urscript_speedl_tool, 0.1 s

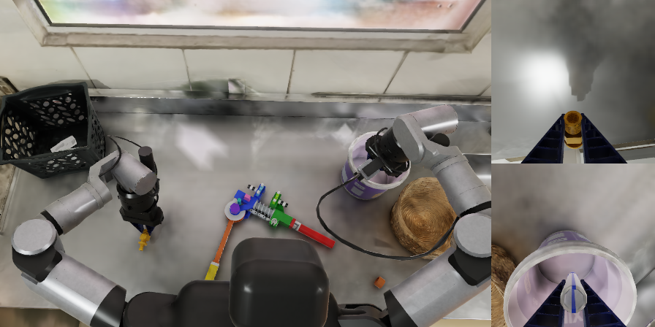R 377 997 430, -12 99 3, -61 -10 79, 19. L -282 1132 268, -2 96 -28, 98 -4 -20, 20. Camera 1181, 1 92 40, 100 -1 0

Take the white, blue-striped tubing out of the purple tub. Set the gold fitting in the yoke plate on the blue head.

speedl(in_tool([0.010, 0.020, -0.201, -0.35, -0.08, -0.36]), a=5) # right
rq_move(255) # right
speedl(in_tool([0.029, 0.122, -0.096, -0.27, -0.11, -0.49]), a=5) # left
rq_move(255) # left
